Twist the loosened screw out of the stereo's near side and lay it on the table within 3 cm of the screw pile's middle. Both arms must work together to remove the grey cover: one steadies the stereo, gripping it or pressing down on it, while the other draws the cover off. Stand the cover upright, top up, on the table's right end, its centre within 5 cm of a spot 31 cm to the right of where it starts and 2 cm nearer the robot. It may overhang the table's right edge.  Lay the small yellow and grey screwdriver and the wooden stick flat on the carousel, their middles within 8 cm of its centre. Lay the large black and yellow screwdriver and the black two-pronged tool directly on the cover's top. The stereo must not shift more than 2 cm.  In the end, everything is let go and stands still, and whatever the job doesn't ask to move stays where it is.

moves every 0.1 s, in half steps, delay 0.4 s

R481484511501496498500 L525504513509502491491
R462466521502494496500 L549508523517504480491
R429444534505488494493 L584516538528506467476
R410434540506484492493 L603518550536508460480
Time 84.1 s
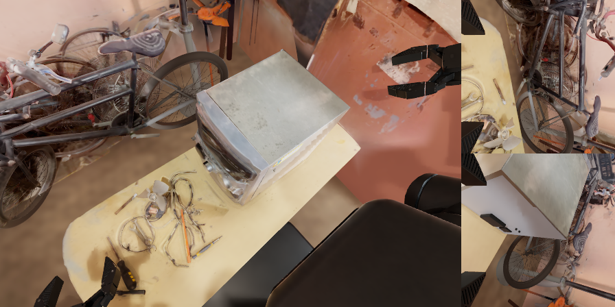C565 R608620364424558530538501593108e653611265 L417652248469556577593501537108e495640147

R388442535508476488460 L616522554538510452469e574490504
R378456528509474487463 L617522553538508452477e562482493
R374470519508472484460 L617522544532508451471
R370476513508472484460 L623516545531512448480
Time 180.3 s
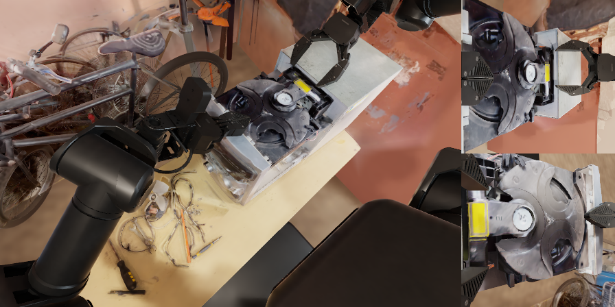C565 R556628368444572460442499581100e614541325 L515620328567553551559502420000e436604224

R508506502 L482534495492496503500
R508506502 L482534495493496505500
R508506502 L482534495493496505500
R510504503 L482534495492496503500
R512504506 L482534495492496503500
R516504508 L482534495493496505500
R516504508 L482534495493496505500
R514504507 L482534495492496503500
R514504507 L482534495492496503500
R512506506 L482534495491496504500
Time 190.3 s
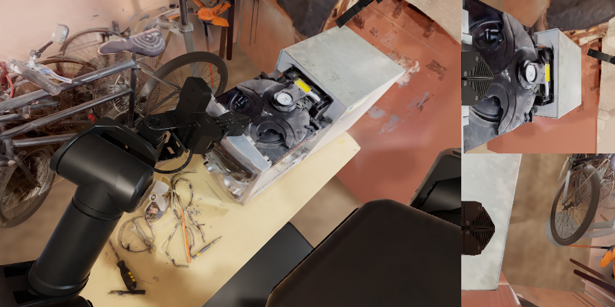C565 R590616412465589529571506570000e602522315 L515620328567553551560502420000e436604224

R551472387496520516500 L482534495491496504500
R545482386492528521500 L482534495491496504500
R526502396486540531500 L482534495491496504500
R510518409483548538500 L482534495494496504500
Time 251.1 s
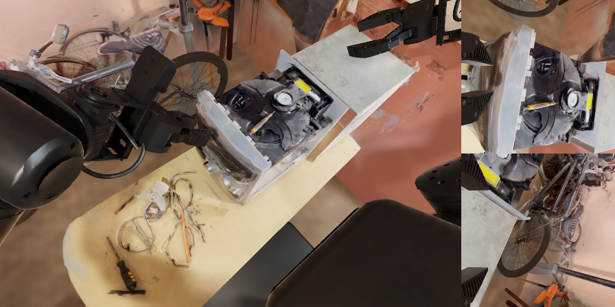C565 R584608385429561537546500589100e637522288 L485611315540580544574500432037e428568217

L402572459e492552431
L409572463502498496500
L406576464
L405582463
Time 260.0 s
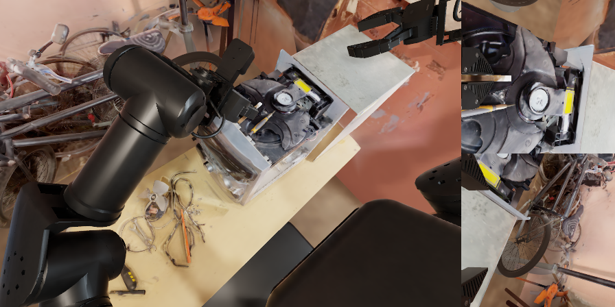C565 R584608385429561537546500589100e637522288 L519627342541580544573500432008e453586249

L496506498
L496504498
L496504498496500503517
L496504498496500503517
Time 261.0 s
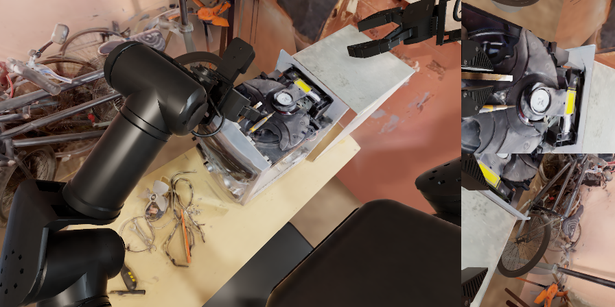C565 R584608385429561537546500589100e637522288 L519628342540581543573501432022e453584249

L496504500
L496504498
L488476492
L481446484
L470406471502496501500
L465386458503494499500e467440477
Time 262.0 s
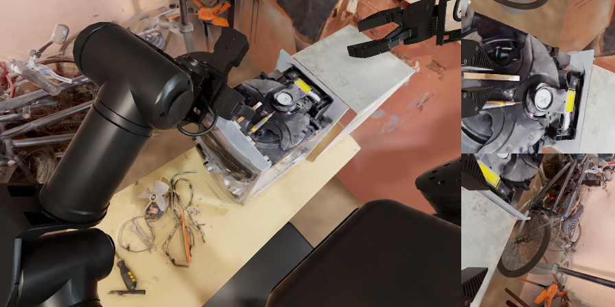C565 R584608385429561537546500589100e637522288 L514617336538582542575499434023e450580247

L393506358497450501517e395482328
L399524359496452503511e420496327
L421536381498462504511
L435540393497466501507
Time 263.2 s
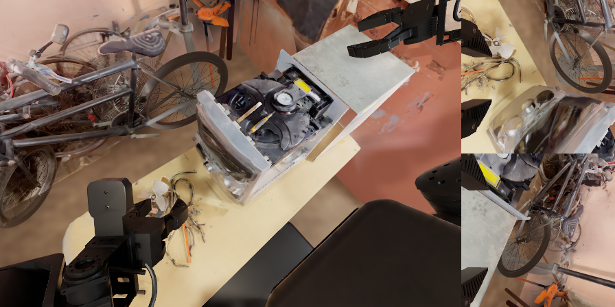C565 R584608385429561537546500589100e637522288 L467627274498583556600500504059e424580169

L453598416496472496500
L458602420496474496500e544454457
L458604423498474495500e526462480
L460610419496474494500
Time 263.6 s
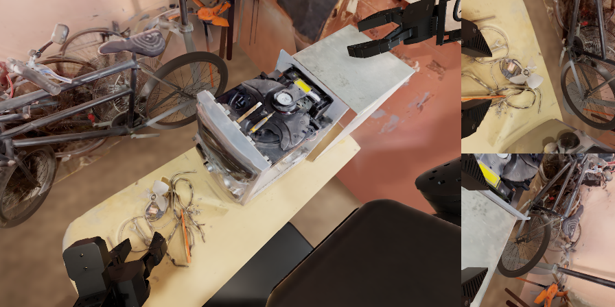C565 R584608385429561537546500589100e637522288 L452643257485583554597501526059e436575143

L458610420496472496500
L455608425496472496500
L464588439497478496500
L470568453498484499500
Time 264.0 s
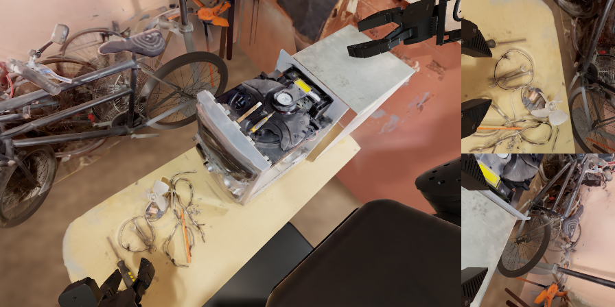C565 R584608385429561537546500589100e637522288 L441663242475583550590501543059e444568134

L487534478501492498500
L498510495
L500498504
L497498505
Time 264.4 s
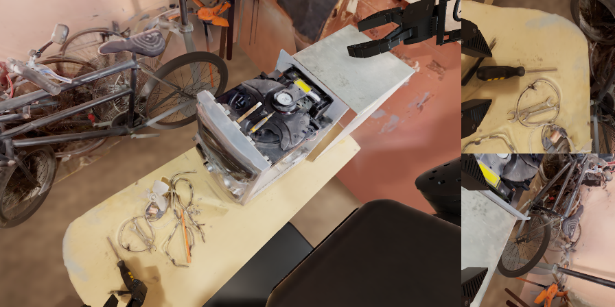C565 R584608385429561537546500589100e637522288 L432682228468584543582501558059e444570134

L497498505
L500498504
L500498504
hold
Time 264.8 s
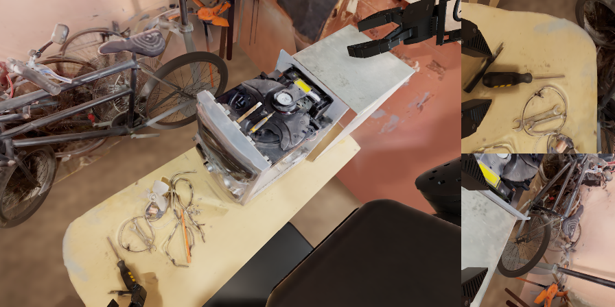C565 R584608385429561537546500589100e637522288 L431685226468585543581501559059e443571135

hold
hold
hold
L491512513500498500496
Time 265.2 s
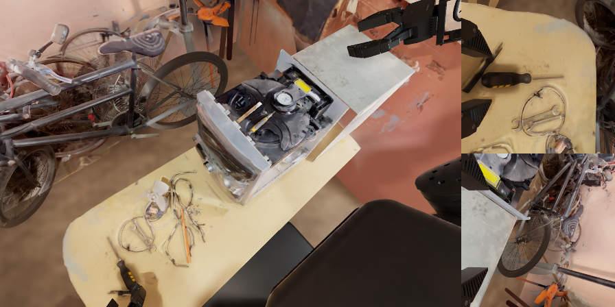C565 R584608385429561537546500589100e637522288 L431685226468584543580500559059e442572135

L483526525500494500500
L477536533499494502490
L475542532499494502491
L479540523500496500492
L486536511500498500495
L491536504497500501495
L495536502
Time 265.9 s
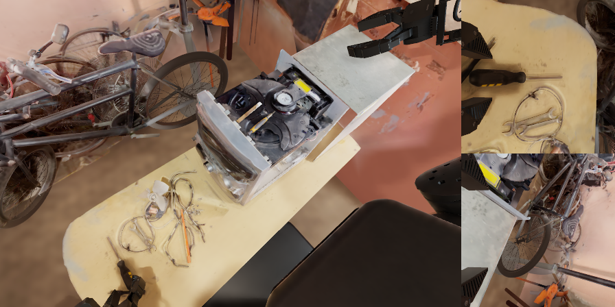C565 R584608385429561537546500589100e637522288 L428691232467584542578500562053e439578140

L496522498498500499460
L498510495500498500460
L500504496500500500466
L503504495498500499472
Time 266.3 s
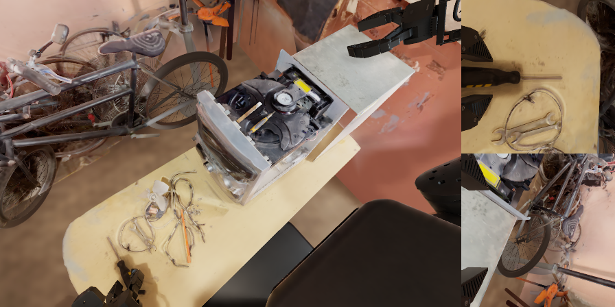C565 R584608385429561537546500589100e637522288 L426698235466584542578500563046e435584144

L503502495498500499472
L503502495497500501472
L503502495
L502502496
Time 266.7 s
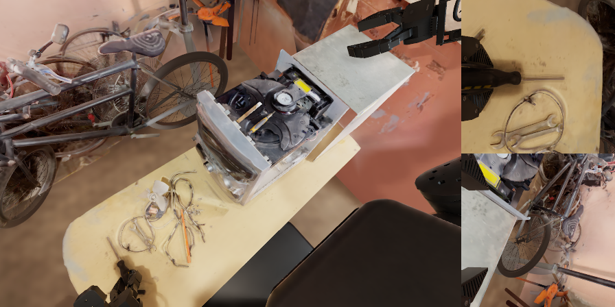C565 R584608385429561537546500589100e637522288 L425699235466584542577500563029e435586146

hold
hold
hold
hold
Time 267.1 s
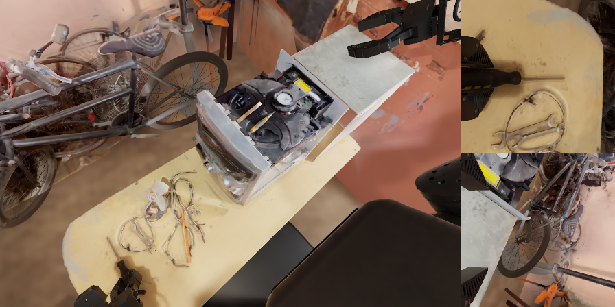C565 R584608385429561537546500589100e637522288 L425699235466584541577501563029e435585145

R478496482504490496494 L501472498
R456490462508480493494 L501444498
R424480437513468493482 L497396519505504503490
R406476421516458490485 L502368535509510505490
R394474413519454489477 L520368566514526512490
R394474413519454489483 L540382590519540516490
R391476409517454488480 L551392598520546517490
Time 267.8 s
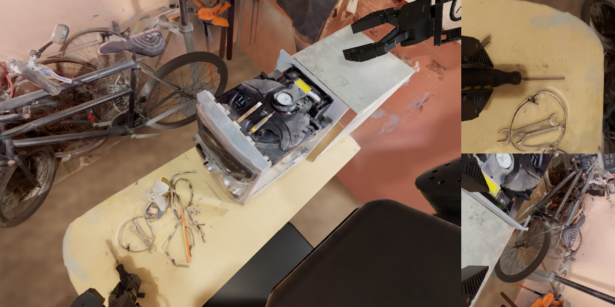C565 R578607380428562532537495593095e636520286 L427693233467586539578501563029e437581142

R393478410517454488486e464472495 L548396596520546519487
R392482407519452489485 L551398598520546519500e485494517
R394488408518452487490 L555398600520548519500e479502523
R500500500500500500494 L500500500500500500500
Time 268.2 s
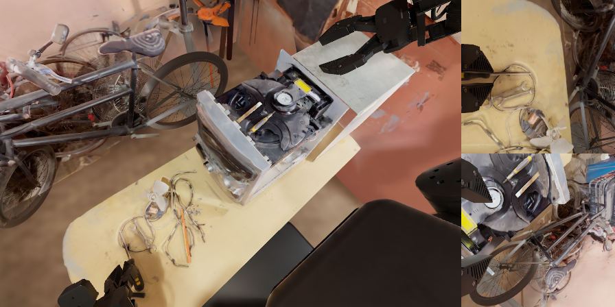C565 R557602362426565516504480598071e633516283 L433670245471580553589503545007e441573137

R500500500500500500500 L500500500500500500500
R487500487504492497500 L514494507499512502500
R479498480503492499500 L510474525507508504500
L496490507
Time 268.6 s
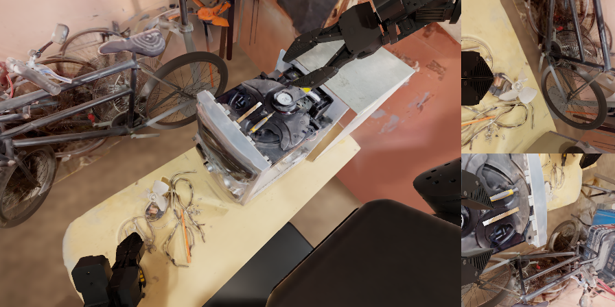C565 R539598347428569503475470592055e627511283 L443654261480571568598509519000e439573140

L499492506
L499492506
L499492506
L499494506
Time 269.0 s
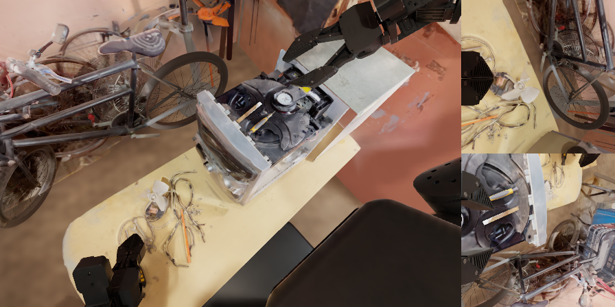C565 R538598347428569502474469592054e627511283 L444654260482572567598510516000e439573140

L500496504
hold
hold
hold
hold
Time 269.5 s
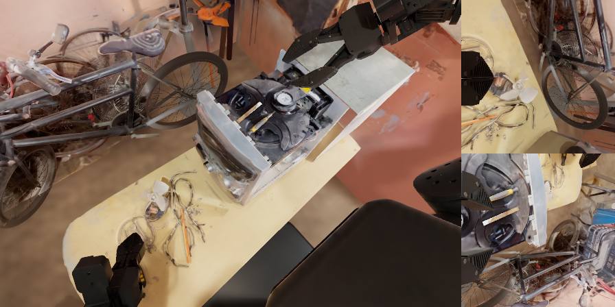C565 R538598347428569502474470592054e627511283 L444654261482571568598510516000e439572140

L496512482497494496514
L491524464496490496509
L484550429488484492524
L481564410486478488518
L478574397485474486532
L478576393485474486524
L481580396484476487531
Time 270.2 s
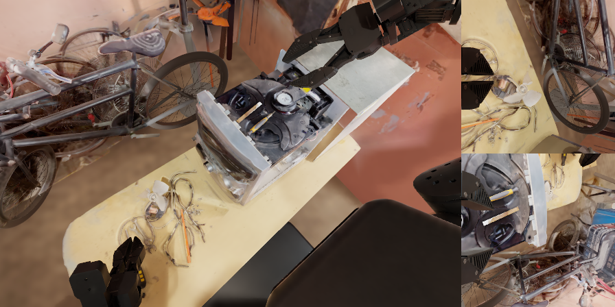C565 R538598346428569502474470592054e627511283 L442656257480572566597508521010e440571138

L483582406486478488521
L490574444490488493514
L499564475495496497505e474524520
L504534493e480516517
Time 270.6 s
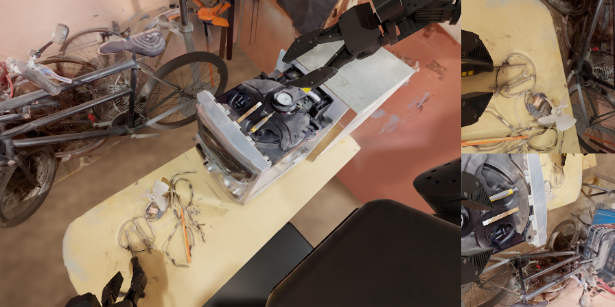C565 R538598346428569502474470592054e627511283 L438670238476580555593503537042e445566134

L503514490
L499502497
L499502497
L499502497
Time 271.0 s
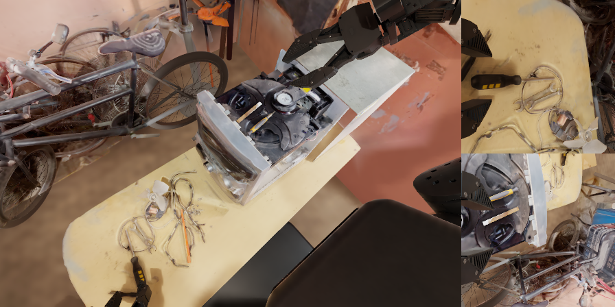C565 R538598346428569502474470592054e627511283 L436682229475583550590501544059e443568135

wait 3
L497522510499496497500
L495542522499494497500
L496550529499494497492
L494550529499494497492
L493542523500496500490
L495536515500498500494
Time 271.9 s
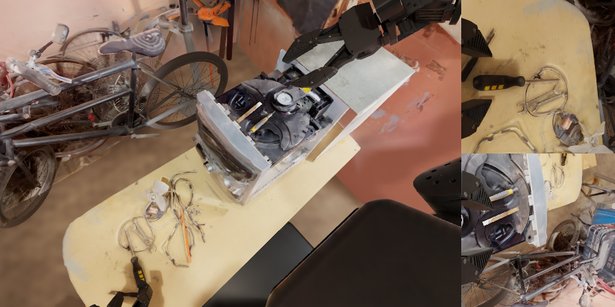C565 R538598346428569502474470592054e627511283 L435686230475584548589501546059e441571137

L495534511500500500493
L495534511500500500495
L497520505500500500460
L500506500500500500460
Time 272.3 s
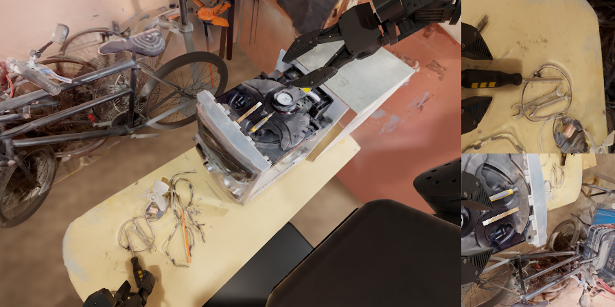C565 R538598346428569502474470592054e627511283 L434696235474584547587500549050e436581143

L501502498500500500465
L502502496498500499473
L502502496498500499473
L502502496498500499473
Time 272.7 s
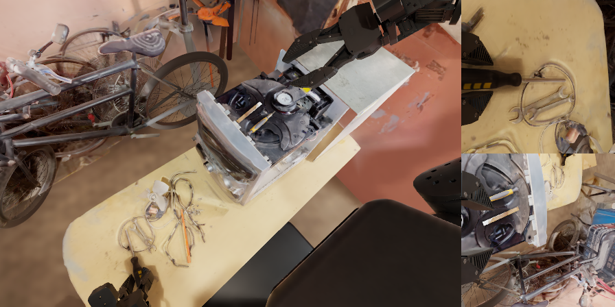C565 R538598346428569502474470592054e627511283 L433700237474584547587500549032e435586146

L502502496
L502502496
L502502496
L502502496
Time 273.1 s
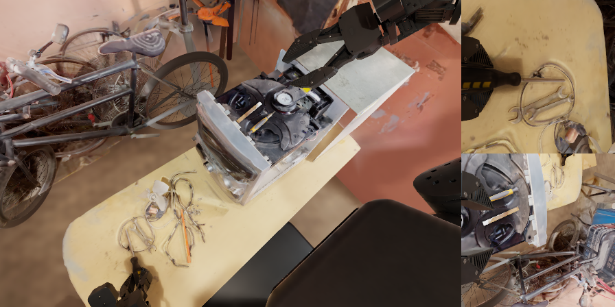C565 R538598346428569502474470592054e627511283 L433700237474584547587500549028e435585145

L502502496
L502502496
L502502496
L502502496
L502502496
L502502496
L502492496
L502482496
L499474502
L495468509
L495468509
L495468506
L496478507
L496488507
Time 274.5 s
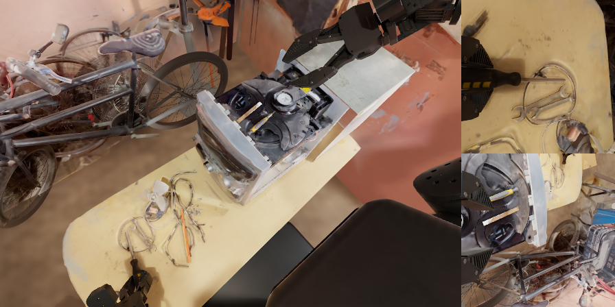C565 R538598346428569502474470592054e627511283 L434698236475585546587500549028e435583144

L496494507
L496494507
L496494507
L497496505
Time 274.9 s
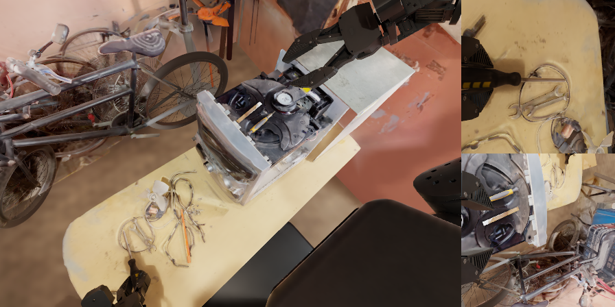C565 R538598346428569502474470592054e627511283 L434694236474585546587500549028e436581143

L498496504
hold
hold
hold
